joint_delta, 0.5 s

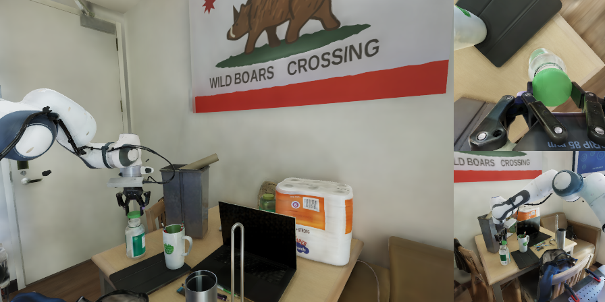R joints 4 42 27 -81 -22 119 -8, 657 303 198, 0 1 -100, -67 74 0, 58. Camera 218 -619 569, 75 65 -11, 66 -75 -2

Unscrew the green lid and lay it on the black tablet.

R447415493362528556614460
